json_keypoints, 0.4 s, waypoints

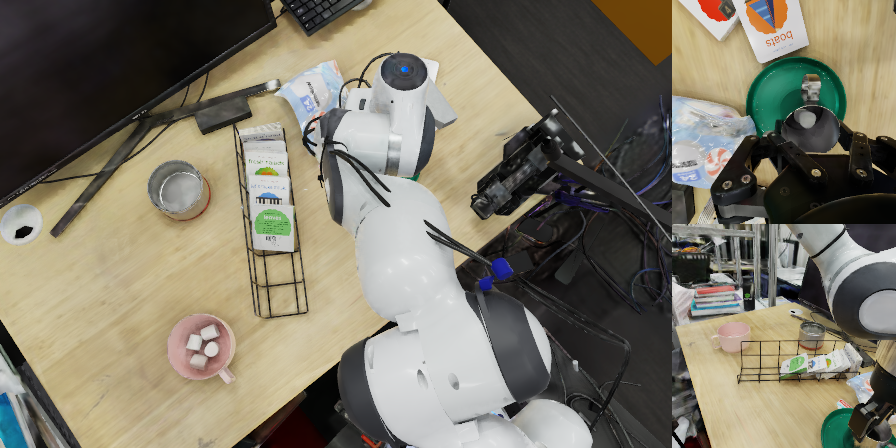R 520 -305 96, -2 -1 -100, -97 24 1, 71. Camera 327 44 1170, 14 -15 -98, -71 -71 1
{"arm": {"points": [521.5, -303.9, 215.9, 563.7, -315.9, 95.3, 475.6, -294.4, 96.5]}}

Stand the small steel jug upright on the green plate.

{"arm": {"points": [529.5, -304.5, 193.6, 553.6, -310.7, 73.5, 504.5, -300.1, 73.6]}}
